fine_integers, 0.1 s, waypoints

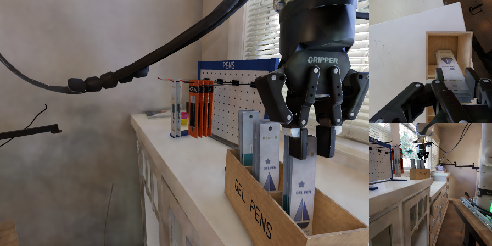R 431 -402 177, -10 -15 -98, -83 56 -1, 33. Camera 163 -463 272, 66 70 -27, 73 -68 0
43134,-40216,17687,13985,-26334,1344,3336

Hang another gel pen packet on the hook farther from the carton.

43084,-40163,17689,13849,-26377,1249,1863
